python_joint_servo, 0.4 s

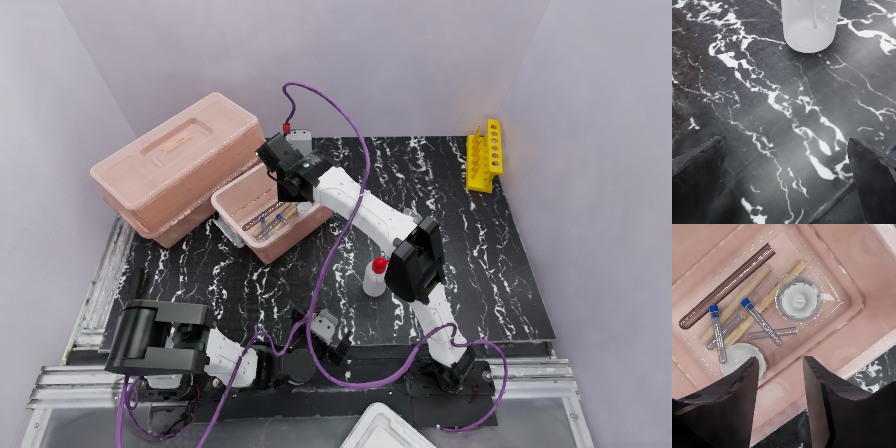R joints 47 125 126 -56 25 36, 401 43 184, 67 8 -74, 6 -100 -5, 34. L joints -91 100 24 55 -53 -15, 122 -40 47, 79 -58 -22, -60 -80 -5, 91. Camera -153 -28 897, 54 -3 -84, -2 -100 2
right.servo_j([0.820, 2.173, 2.195, -0.974, 0.444, 0.633])
right.gripper.move(0.034)
left.servo_j([-1.592, 1.753, 0.420, 0.961, -0.930, -0.254])
left.gripper.move(0.091)

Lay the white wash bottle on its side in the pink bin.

right.servo_j([0.725, 2.046, 2.106, -1.053, 0.441, 0.605])
left.servo_j([-1.578, 1.934, 0.557, 1.244, -0.987, -0.114])
